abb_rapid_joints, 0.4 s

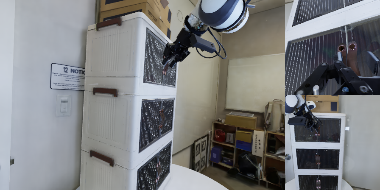R joints 0 0 3 -118 -4 162 6, 709 37 681, 71 0 -71, 0 100 0, 46. Camera 240 501 551, 82 -57 -3, -57 -82 6
MoveAbsJ [-0.2,-0.5,3.1,-117.7,-4.4,162.0,6.3], vmax, fine, tool0;
g_MoveTo 46.3;

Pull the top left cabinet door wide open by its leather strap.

MoveAbsJ [-1.1,0.4,2.9,-116.9,-1.7,162.2,3.0], vmax, fine, tool0;
